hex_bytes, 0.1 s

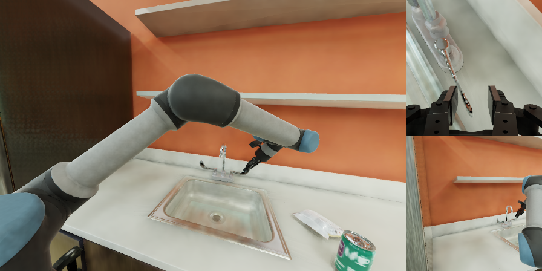R 275 295 707, -40 82 41, 73 0 69, 30. Camera 394, 1 16 99, 100 -5 0

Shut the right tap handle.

8147F67AF800800800A5E
